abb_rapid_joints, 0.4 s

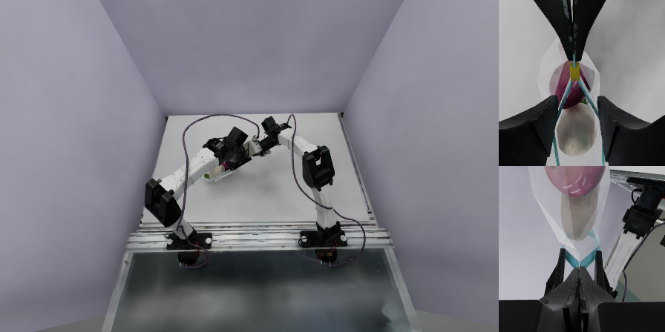R joints 26 128 108 -53 -59 84, 347 50 174, -26 83 -49, -80 -47 -37, 2. L joints -40 94 87 -55 -8 27, 316 94 185, 44 -20 -88, -83 -47 -31, 39. Camera -152 13 951, 50 1 -87, -1 -100 -2
T_ROB_R: MoveAbsJ [26.2,127.9,107.9,-52.7,-59.2,84.1], vmax, fine, tool0;
T_ROB_R: g_MoveTo 1.8;
T_ROB_L: MoveAbsJ [-39.9,94.4,87.1,-54.6,-7.6,26.6], vmax, fine, tool0;
T_ROB_L: g_MoveTo 38.5;

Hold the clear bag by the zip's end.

T_ROB_R: MoveAbsJ [26.2,128.0,107.9,-53.2,-59.5,84.3], vmax, fine, tool0;
T_ROB_R: g_MoveTo 0.0;
T_ROB_L: MoveAbsJ [-42.3,97.9,98.1,-63.4,-10.0,24.0], vmax, fine, tool0;
T_ROB_L: g_MoveTo 0.0;
